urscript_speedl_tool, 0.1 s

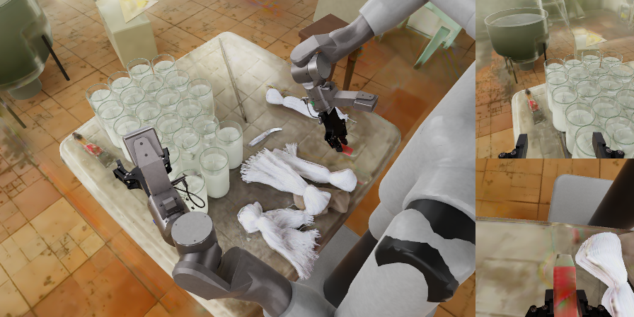R 307 770 581, 47 82 -33, -58 0 -82, 24. L -199 539 375, -50 28 82, 86 3 51, 70. Camera 857, 0 82 57, 100 0 0

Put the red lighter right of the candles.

speedl(in_tool([-0.105, 0.047, -0.080, -0.52, 0.04, 0.69]), a=5) # right
rq_move(255) # right
speedl(in_tool([0.000, 0.000, 0.000, 0.00, 0.00, 0.00]), a=5) # left
rq_move(0) # left
